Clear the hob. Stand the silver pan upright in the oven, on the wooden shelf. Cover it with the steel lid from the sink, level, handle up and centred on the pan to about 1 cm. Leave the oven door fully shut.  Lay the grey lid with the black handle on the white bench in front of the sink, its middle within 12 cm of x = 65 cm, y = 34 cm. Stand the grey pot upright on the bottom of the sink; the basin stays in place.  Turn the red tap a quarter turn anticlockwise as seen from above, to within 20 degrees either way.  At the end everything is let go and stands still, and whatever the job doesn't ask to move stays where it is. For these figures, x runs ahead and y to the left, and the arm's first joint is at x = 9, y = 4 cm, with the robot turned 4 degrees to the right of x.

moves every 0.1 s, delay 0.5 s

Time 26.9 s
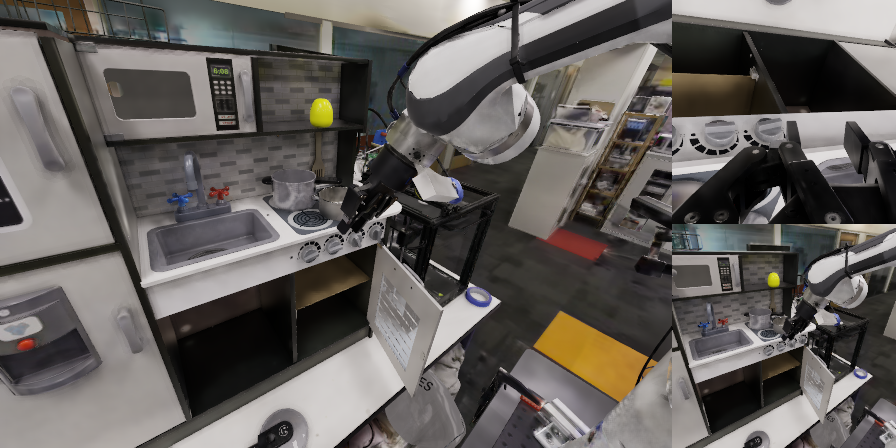C528 R506568368453588505436469430036e613481279

R466499498504498495500
R465499499503498495500
R465499499503499495495
R465499499503499495495
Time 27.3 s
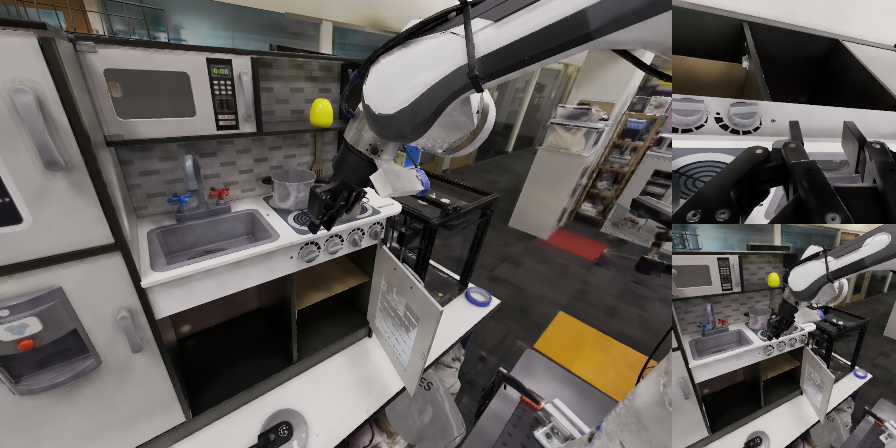C528 R492567366459591508436478426034e606480286

R465498497503498495500
R465501500502498495500
R465503503503499496500
R465505503503499496500
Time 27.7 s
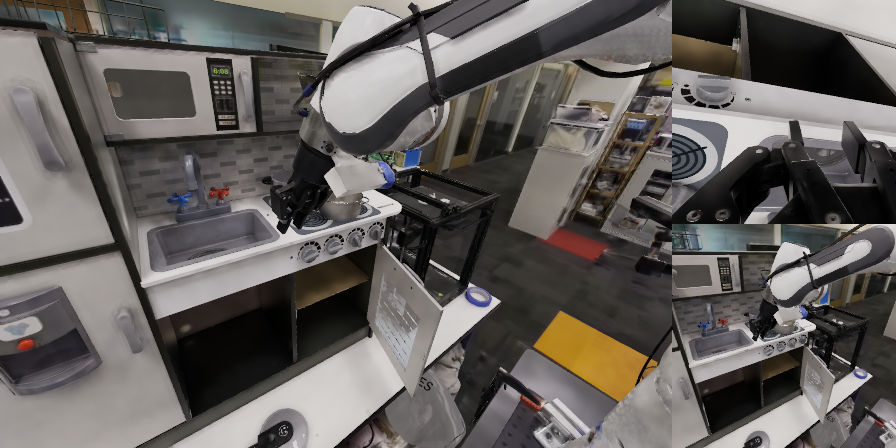C528 R478567365465593512437486423034e599480295

R467508505502499497500
R468510510501499497500
R469513513501499497500
R472517515
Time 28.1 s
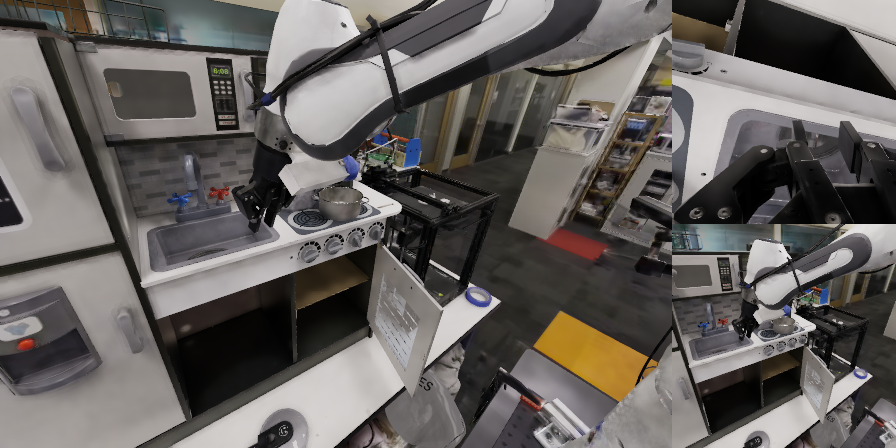C528 R465567365470594515439494421029e592483308

R475517515
R479517516
R486512510
R489509507
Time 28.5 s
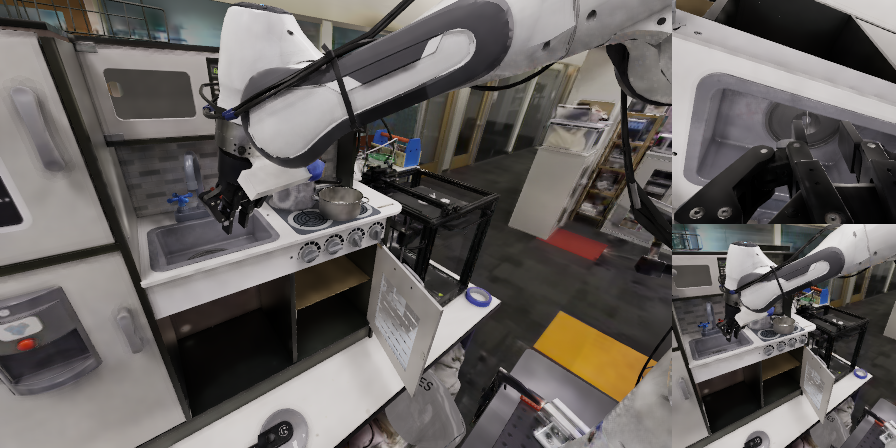C528 R452570368474595518440498420029e582490320

R491507506
R489511507
R490511507
R492507505
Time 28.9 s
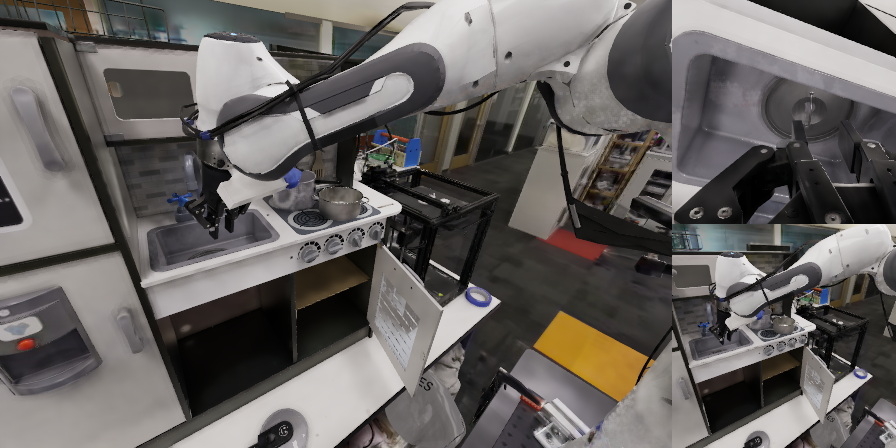C528 R442577375475595518440499420029e573498328

R493505503
R494506502
R494506503
R494506503
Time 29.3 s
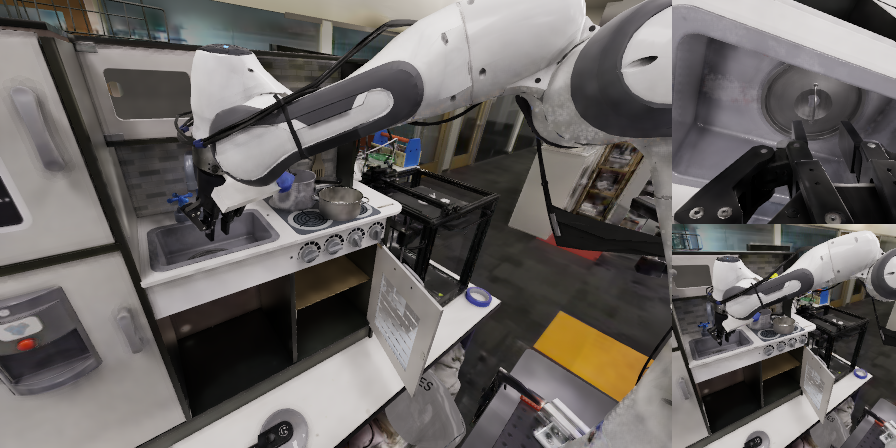C528 R439580378475595518440499420029e569502330

R495505502
R497504501
R498502500
R499501499
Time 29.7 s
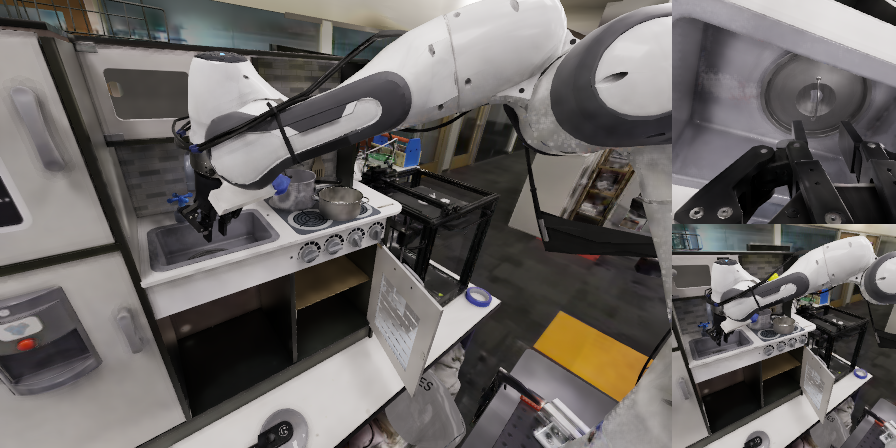C528 R437582379475595518440499420029e567504332

R499502498
R499502498
R499502498
R499502499
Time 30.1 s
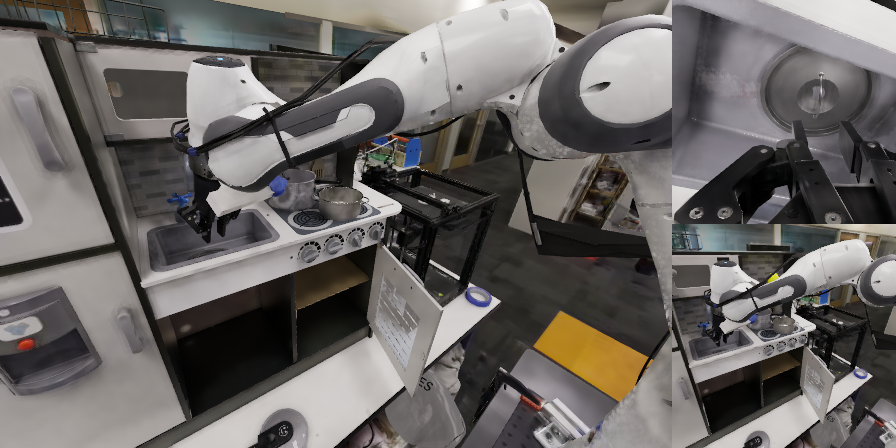C528 R436583381475595518440499420029e565506332

hold
hold
hold
hold
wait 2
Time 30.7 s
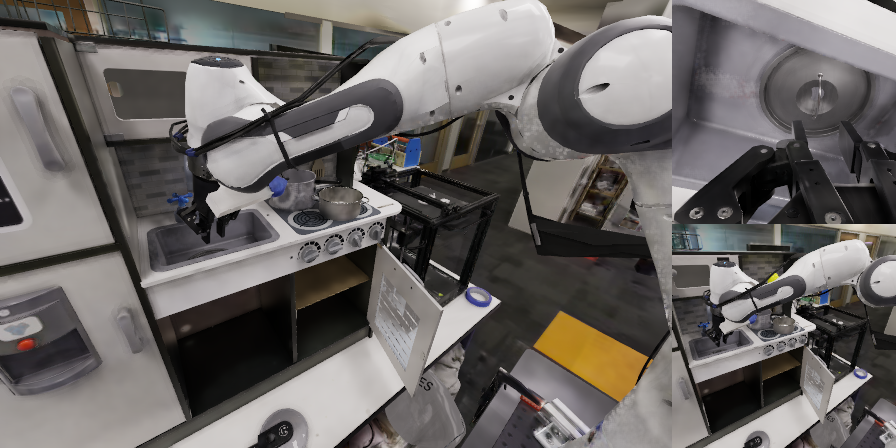C528 R435583380476595518440500420029e565506332

R494513501
R489525502
R486532503
R489528504
R495519504
R497517503
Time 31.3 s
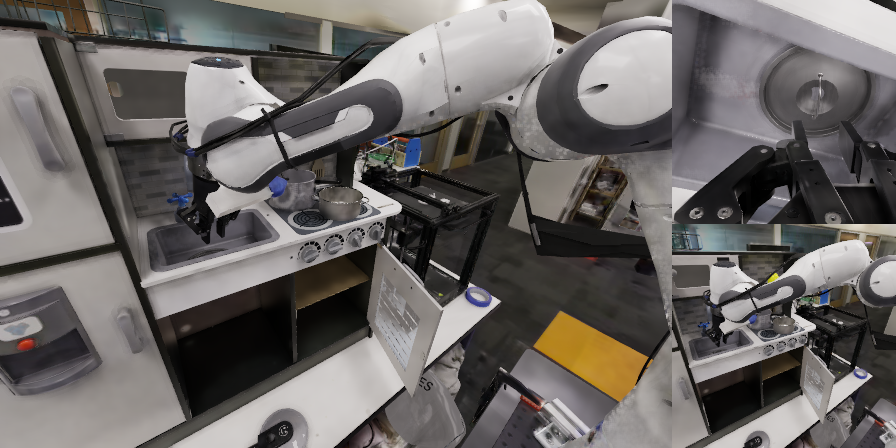C528 R435584380476595518440500420029e564507333

R498511502501500500471
R499504501501500500471
R500499500501501500475
R501499501501501500484
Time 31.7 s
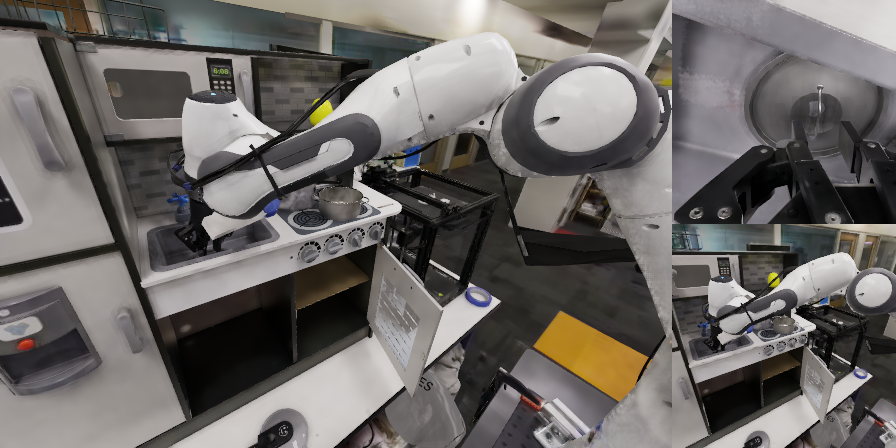C528 R431596381476595517440499420029e560513334

R501499501501500500494
hold
hold
hold
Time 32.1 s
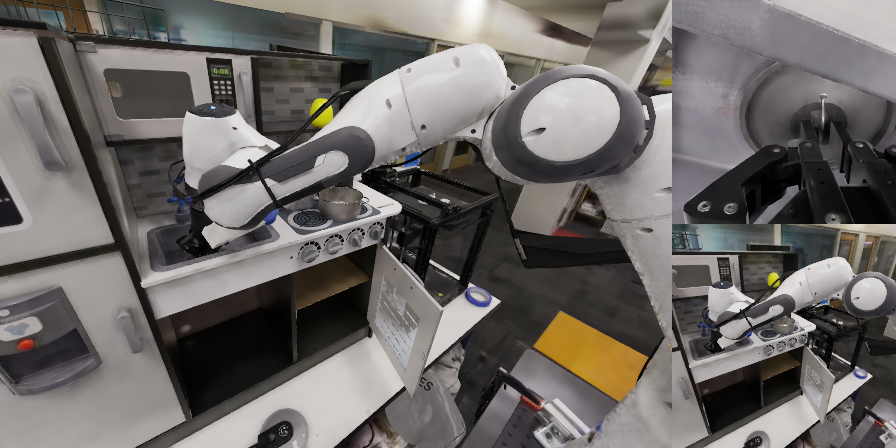C528 R430600382475595518440500420012e559514334

hold
hold
hold
hold
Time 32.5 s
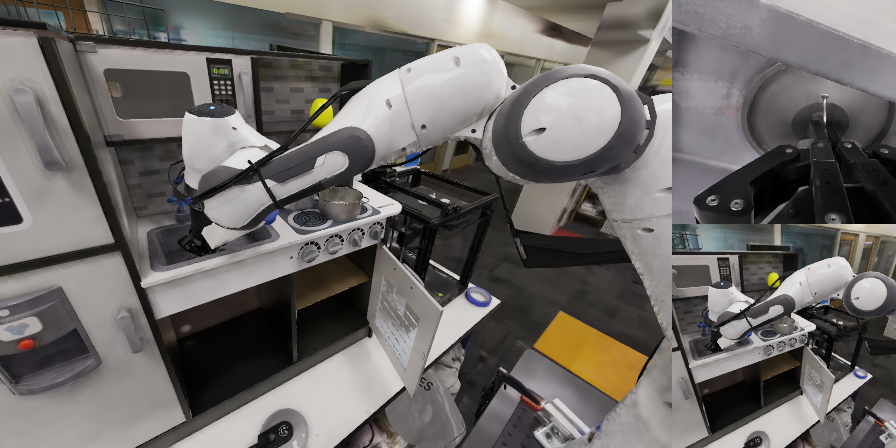C528 R430599382476595518440500420003e559514334

R501483501
R502466502
R504454501
R505456500
R503462501
R503462502
R502477500
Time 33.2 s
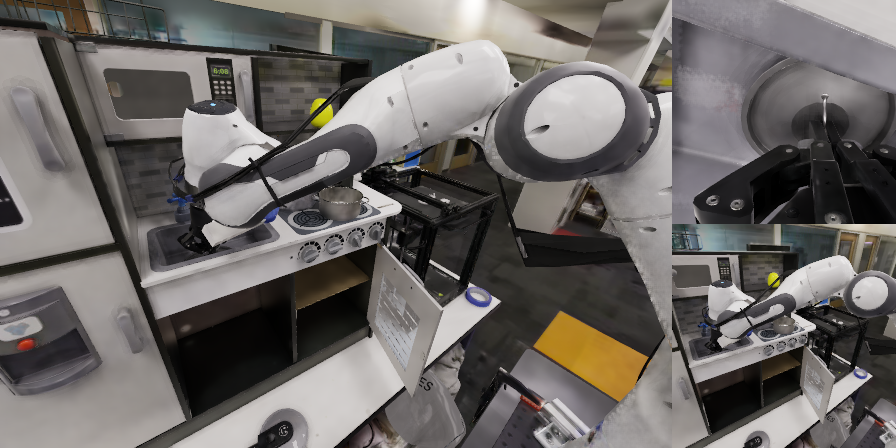C528 R431596382475595519440501420003e559513334

R500493498
R498505499
R498503500
hold
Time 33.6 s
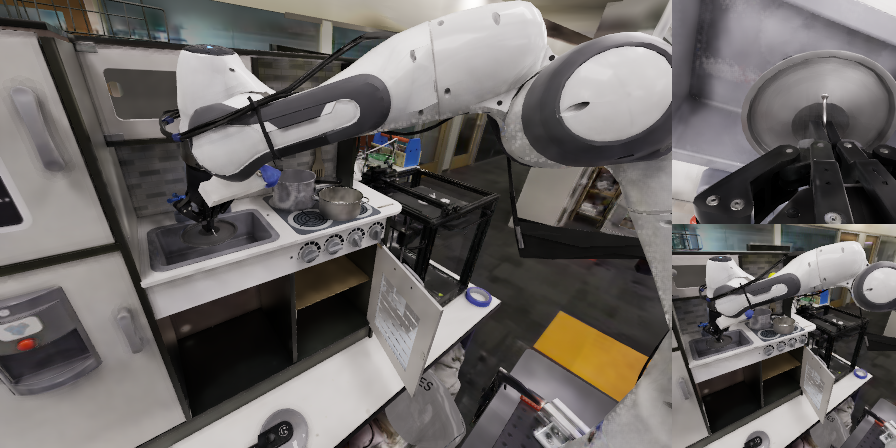C528 R432577383475595519440501420003e562508331

hold
hold
hold
hold
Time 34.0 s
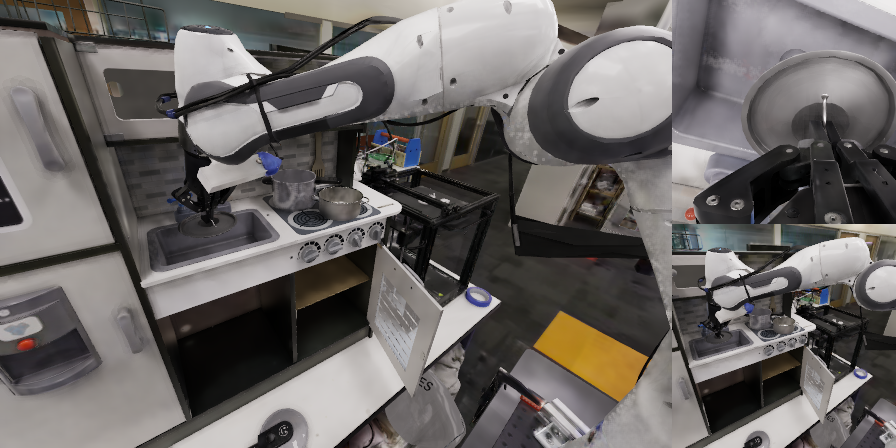C528 R433574383476595519440500420003e562507330

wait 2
R513497504500507500498
R526495507500513500498
R536493507500515500498
R534493505500514501498
R533497506500514500498
R533498507500514500498
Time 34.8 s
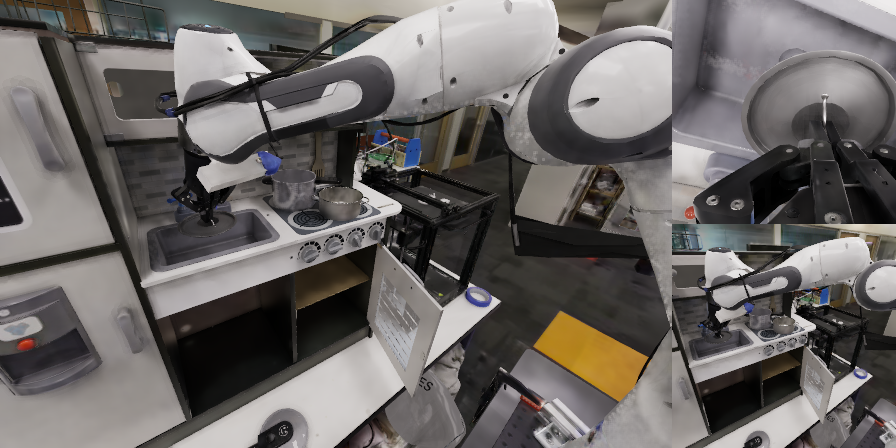C528 R433574383476595519439500421003e563506330

R533499506500515500498
R533499506501515500498
R533503506501515500498
R533505507501514501498
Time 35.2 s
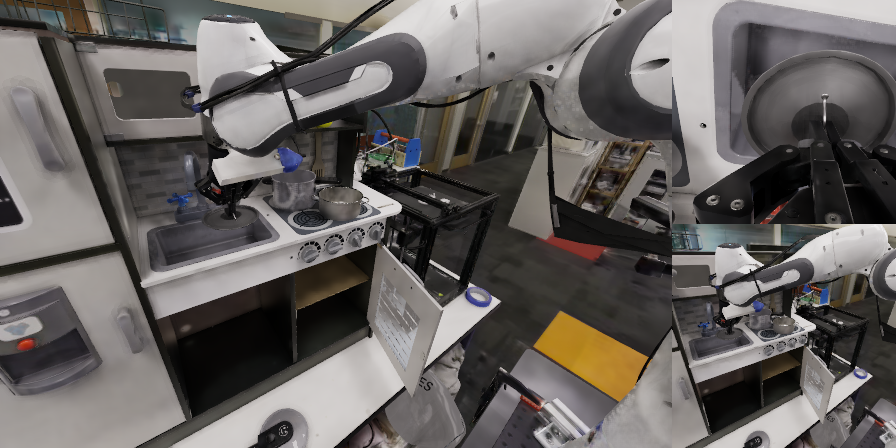C528 R446571387480595523424500436003e570499326

R533507507501514501498
R533508506500514500498
R531509505500514500498
R528509506500513500498
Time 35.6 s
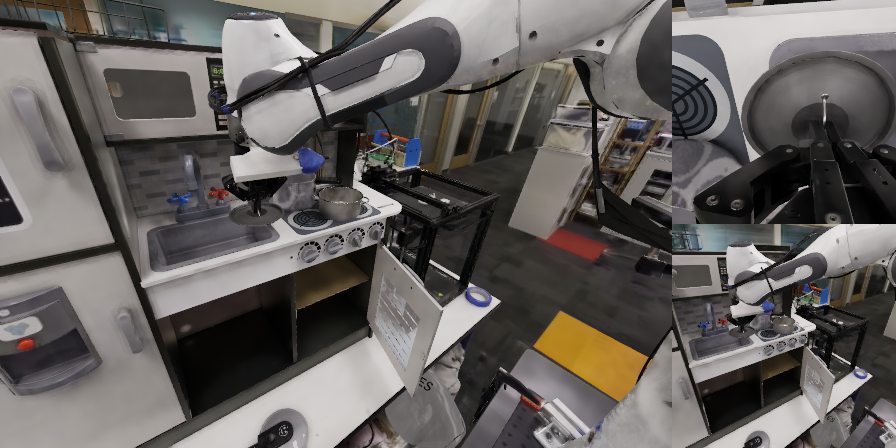C528 R460570390486595527411500454003e577493321

R519506504501508500498
R514507503501506500498
R511509504501506500498
R512510505501505500498
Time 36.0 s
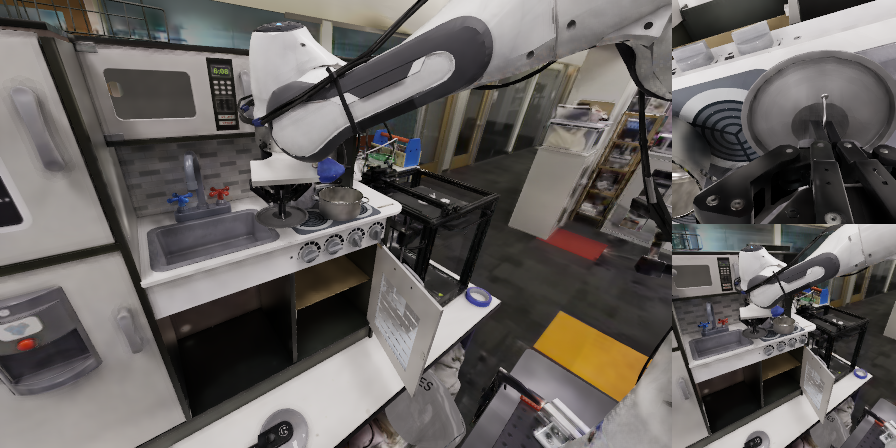C528 R473573393492595529404500474003e582489318

R509507504501504500498
R506504502
R502504502
R500506502
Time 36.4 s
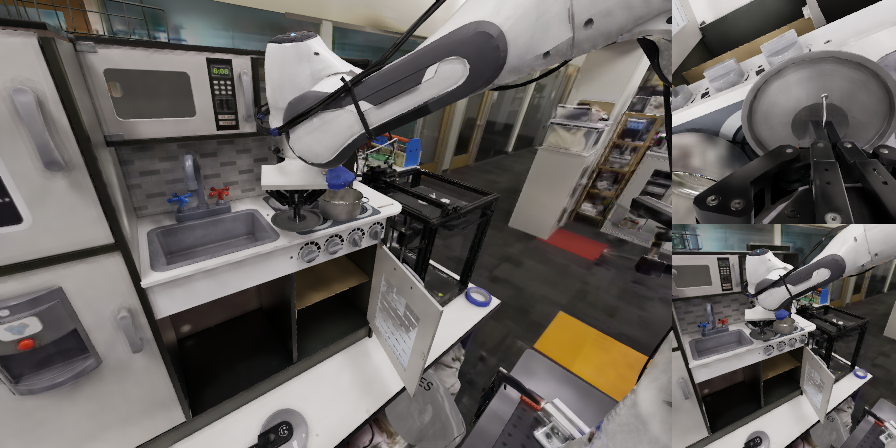C528 R481575395496595530401500486003e585487316

R498508503
R498509503
R498508504
R499504502
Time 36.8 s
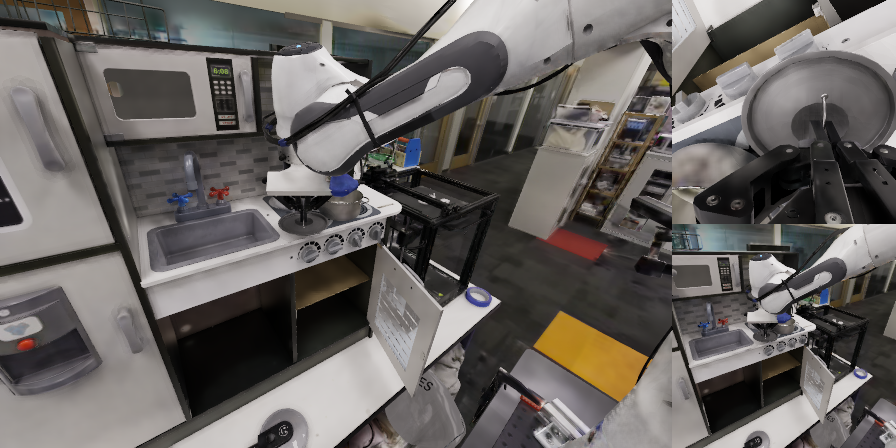C528 R484578396498595531400501491003e585487316

R499502501500500500533
R499500500500500500533
R500501500500500500529
R500502500500500500520
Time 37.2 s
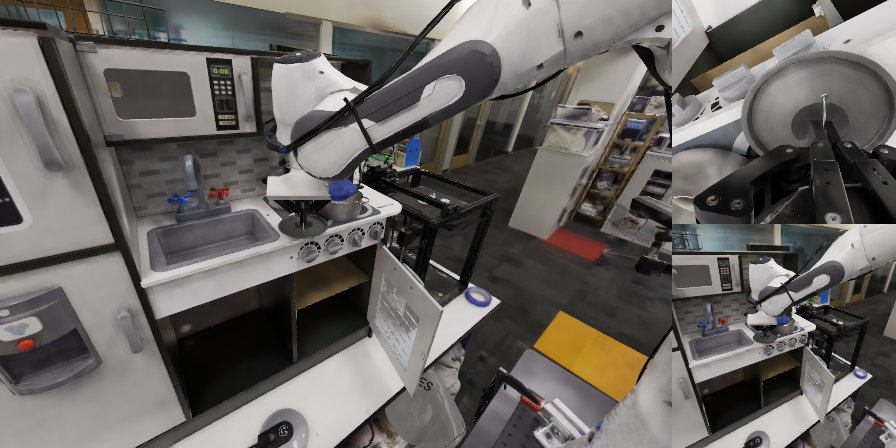C528 R483581397498595530400501491003e584488317

R500502500500500500511
hold
hold
hold
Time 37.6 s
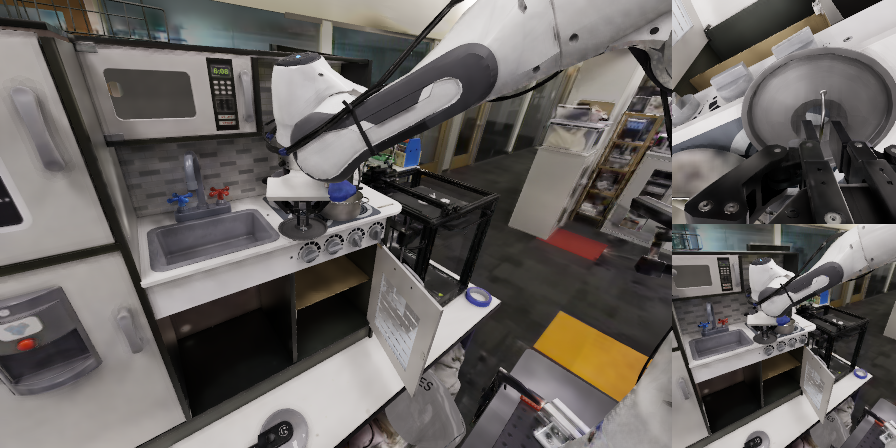C528 R483581397498595531400500491020e584488318

hold
hold
hold
hold
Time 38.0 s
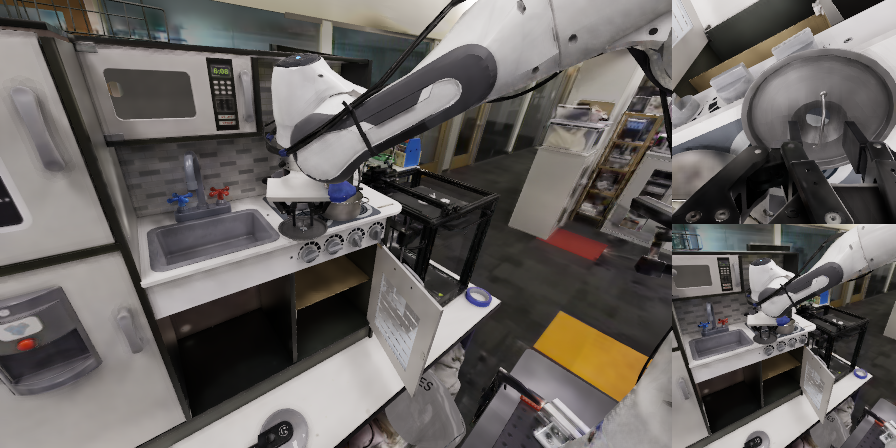C528 R483581397498595531400500491036e584488317

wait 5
R501478498
R502455496
R502443498501494501500
R499450502502489502500
R494473510503485503500
R491483514504483503500
R491488514504482503500
R493490513504483503500
R493492513504483504500
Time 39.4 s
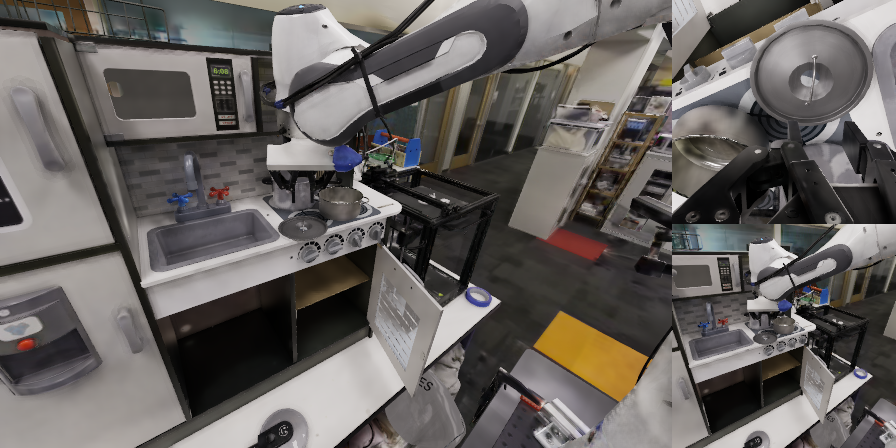C528 R483564397495594533401499485036e588485314

R492494513504482504500
R492497513504482503500
R491498513504483503500
R489501513504483504500
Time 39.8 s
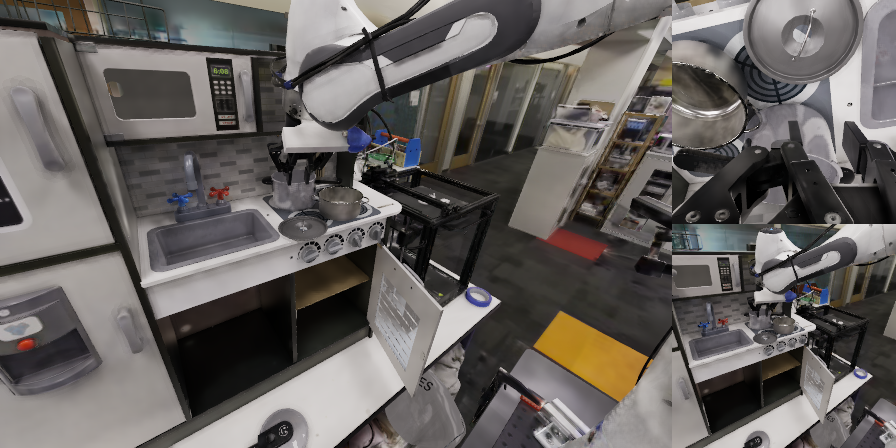C528 R479557403483592536408497462036e590485313

R490503513504482504500
R492504512504483503500
R492503510503486503500
R493503507502489503500
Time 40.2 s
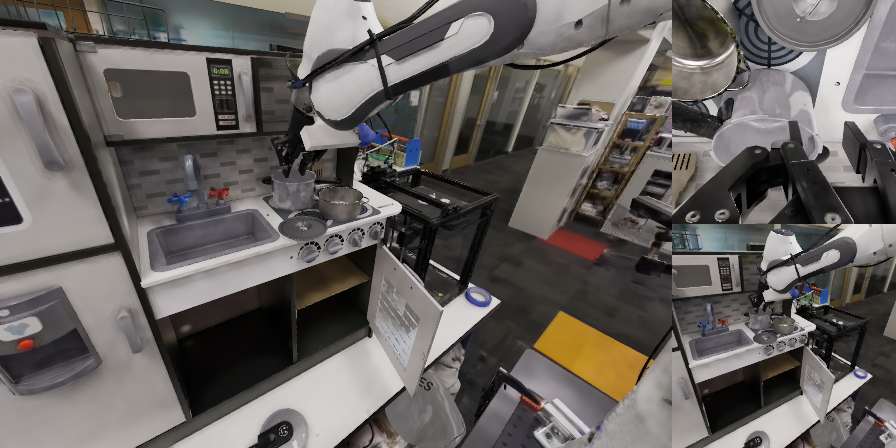C528 R476554409469588536421497439036e591485315

R496501504501494502500
R497500503501495501500
R495500503501493501500
R495501506501492502500
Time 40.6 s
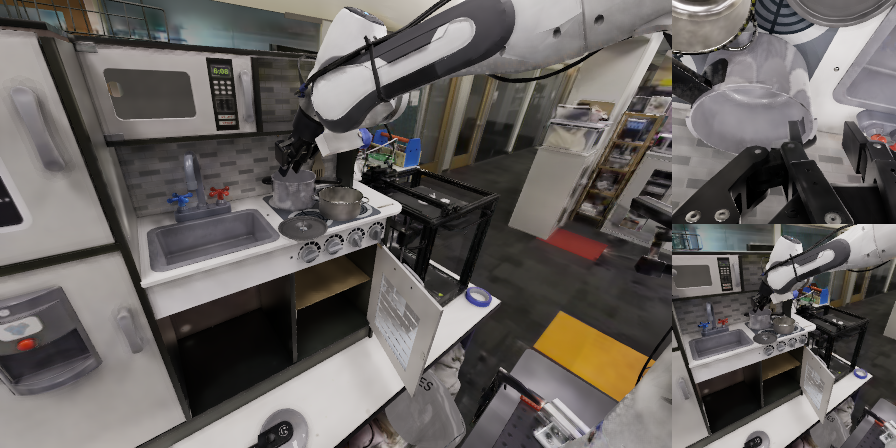C528 R472556414457584533438499422036e590486318

R496502508501493502500
R495501505502493502500
R496500501501496501500
hold
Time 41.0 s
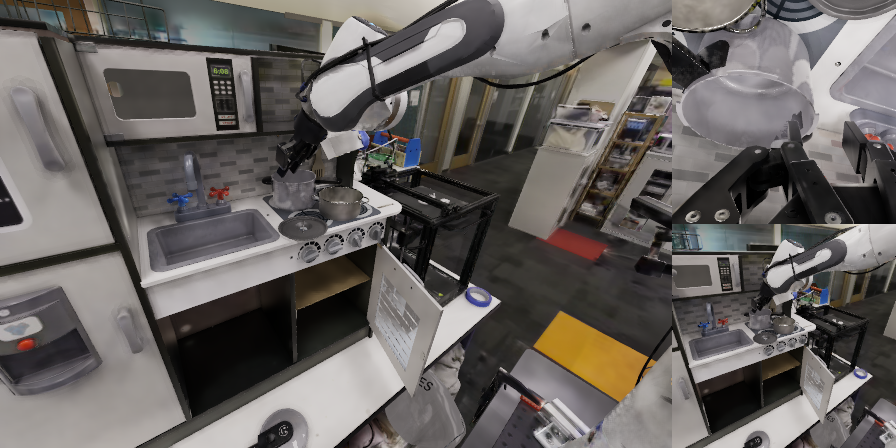C528 R470557416453583530446499416036e589487320

hold
hold
hold
hold
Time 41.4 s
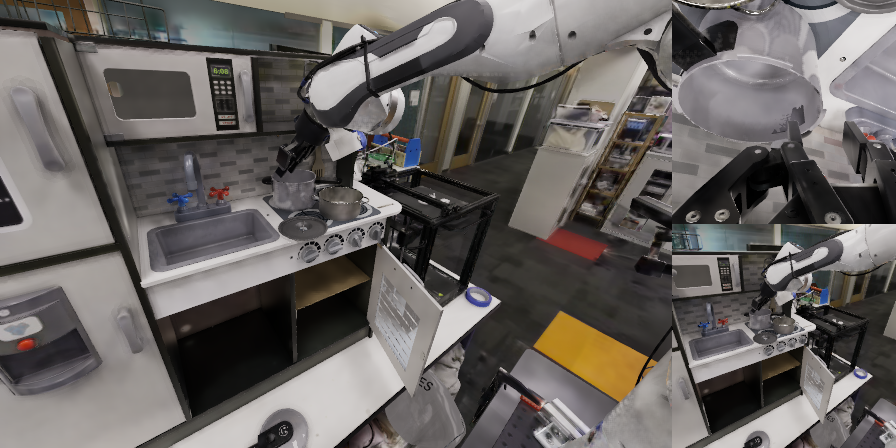C528 R469557419448581527454500411036e589488323

R499512499500494500500
R498522498500490500500
R497520499499492501500
R496513502500497501500
R494509499
R495511500
R497508502500499500465
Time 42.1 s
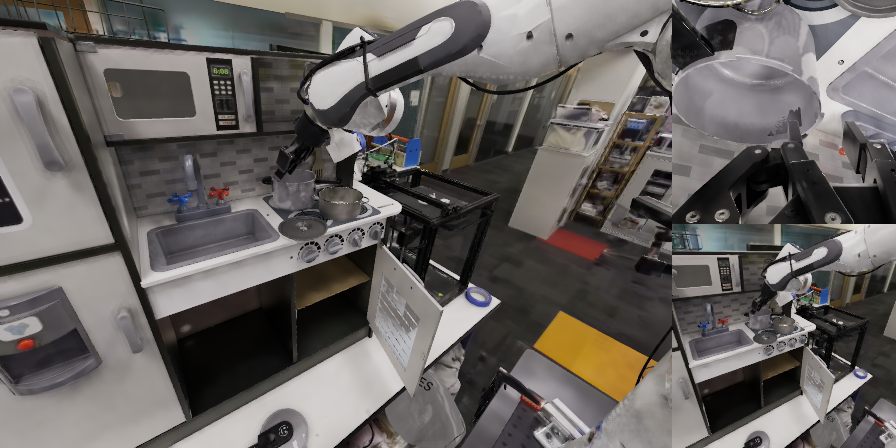C528 R468560418447581524459501409036e588488324

R500501501501499500465
R501497500500500500469
R501500500500500500478
R501500500500500500488
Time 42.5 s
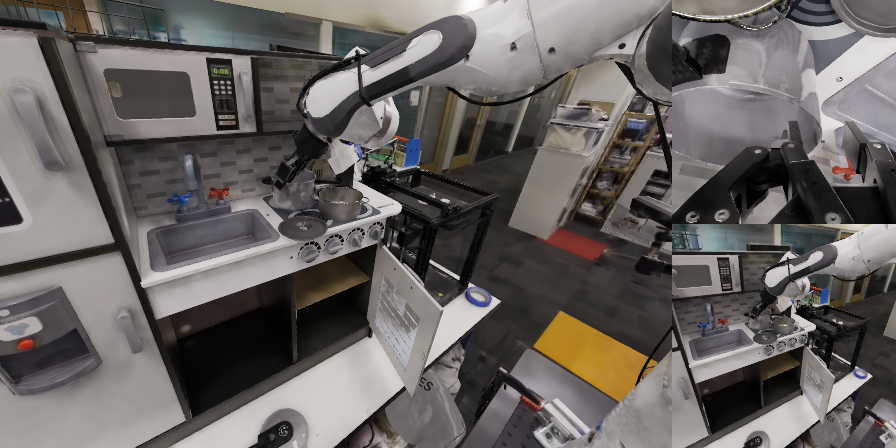C528 R467566418446581521464500407036e587490327

hold
hold
hold
hold
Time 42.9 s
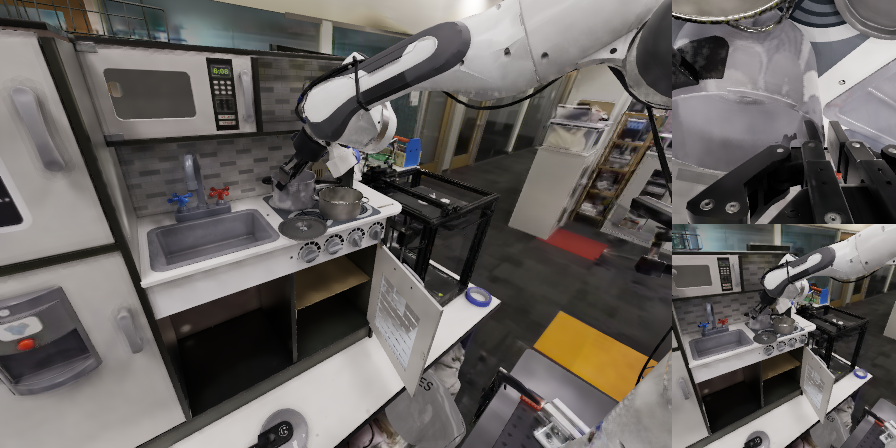C528 R466567419445581521464500407009e587491328

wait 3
R500490500
R500480500
R500482499
R499493499
R498503501
R498501502
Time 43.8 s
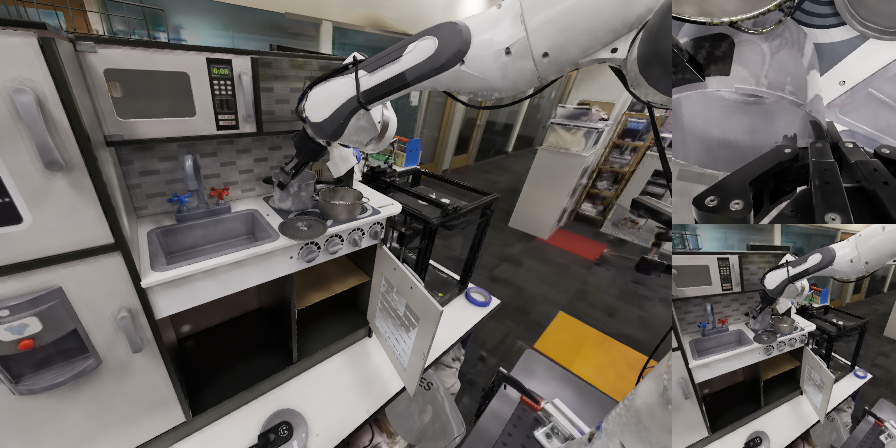C528 R467567419445581521464500407005e587490327

R498498501
R498498500
hold
hold
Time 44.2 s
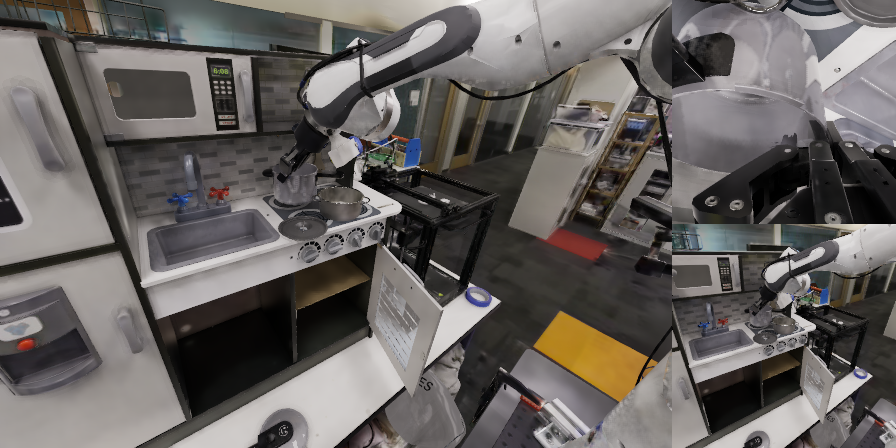C528 R467562418446581521464500407005e588489326

hold
hold
hold
hold
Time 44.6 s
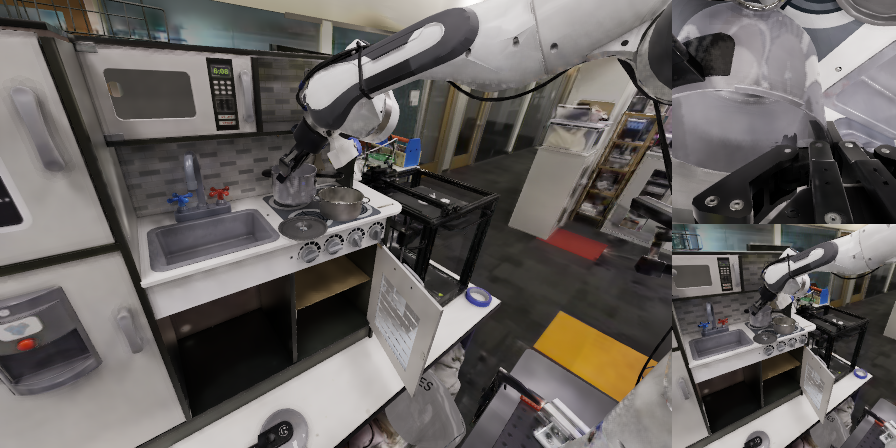C528 R467562418445581521464500407005e587490326

hold
R493500488500499500496
R486500476
R482500467500498501496
R485499468
R487499471501498500496
R485499470
R484499470501498500496
R486500471
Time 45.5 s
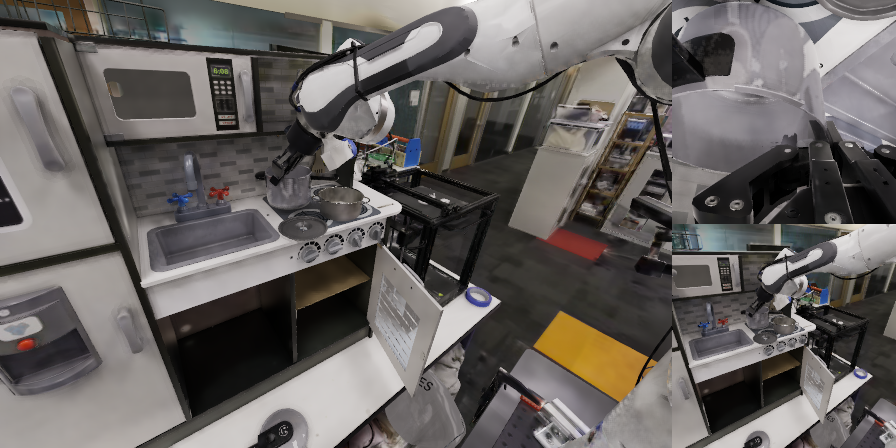C528 R462562412445581520466500406005e586489325

R486499472500499501496
R486499471500498501496
R485500471
R484500472501499500496
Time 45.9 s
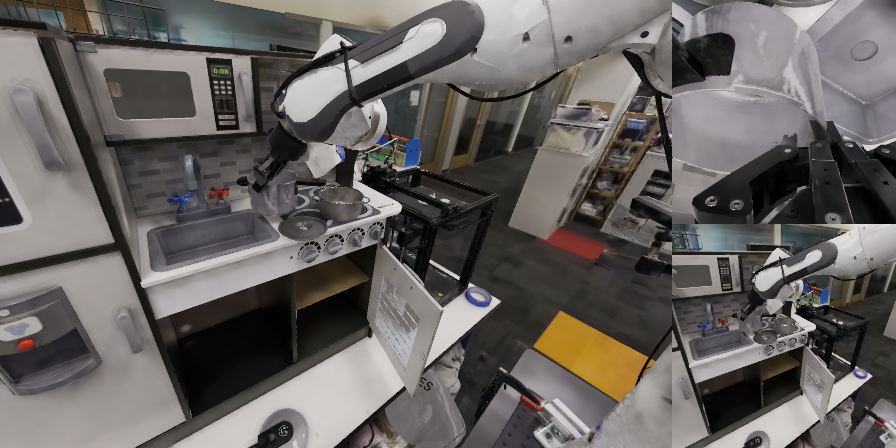C528 R455562399444581519469500405005e585488320

R480501476
R477503482
R478510490
R481514494
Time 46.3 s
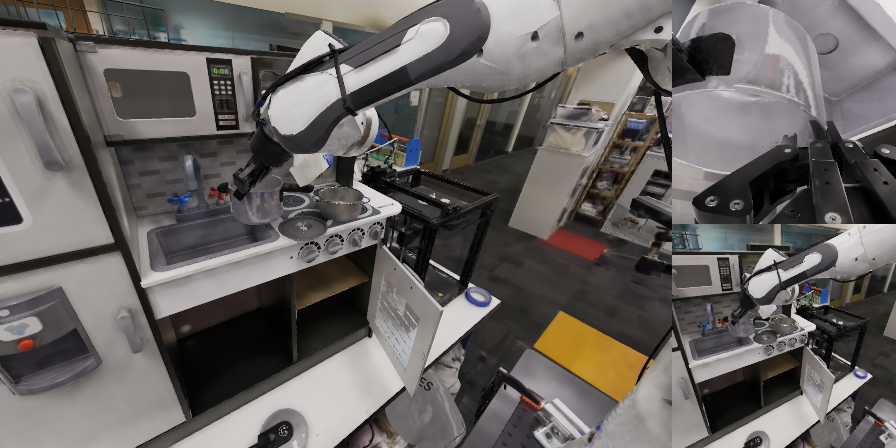C528 R449562387443580517471500404005e584488318

R489518497
R493520499
R489519497
R483517495
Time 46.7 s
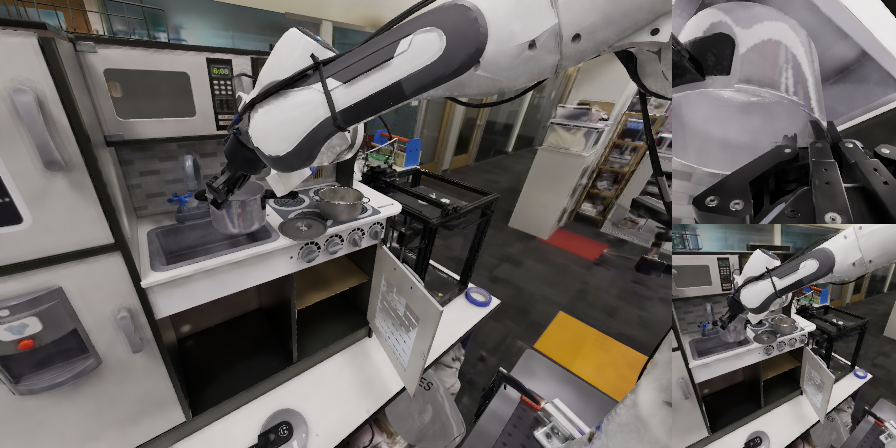C528 R440563378443580517472501404005e581489316

R477513492
R476511493
R477511494
R479512494
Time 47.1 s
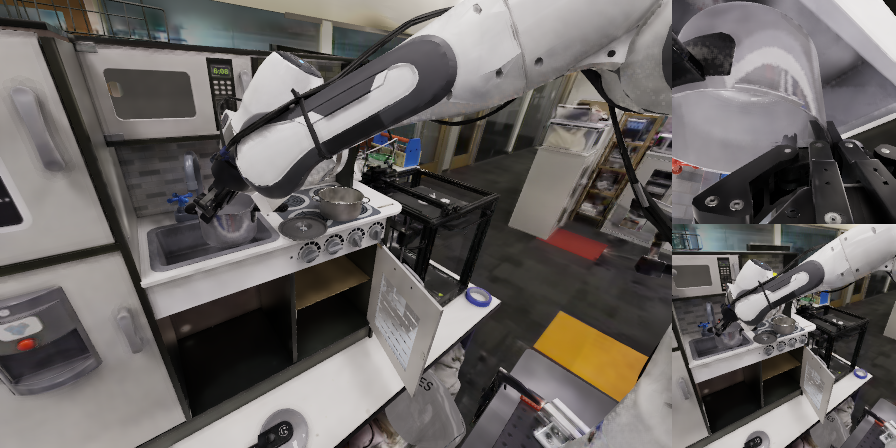C528 R435571376443580517472501404005e575492319

R487513497
R495514500
R500513502
R500513500
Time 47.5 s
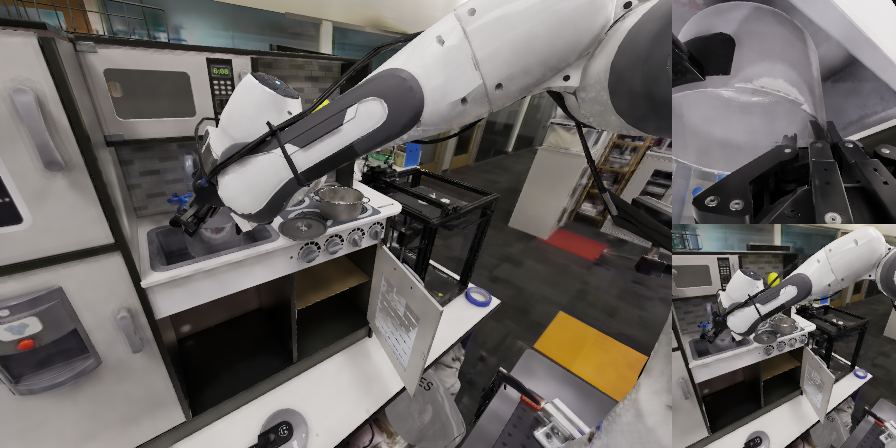C528 R427577373443580517472501404005e569497320

R500508499500499500524
R500502500500499500524
R501501501500500500521
R500500500500500501512
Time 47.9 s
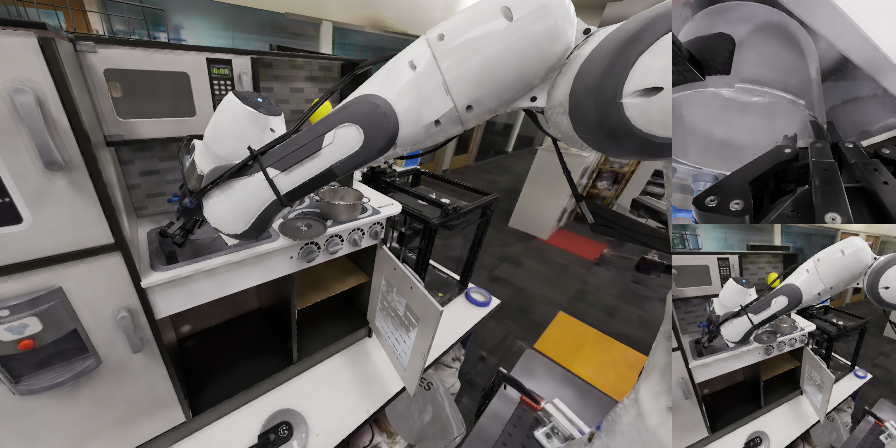C528 R422582371443580518472501404005e564501321

hold
R501502499
hold
hold
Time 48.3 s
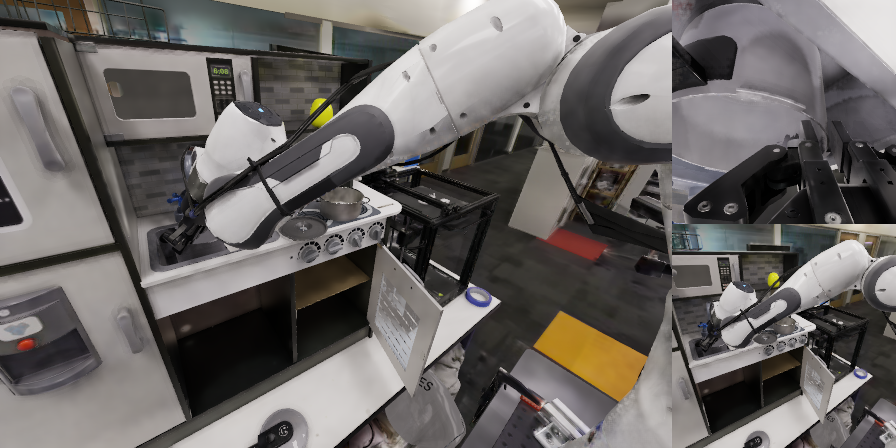C528 R422585371443580518472502404021e563502321

hold
hold
hold
hold
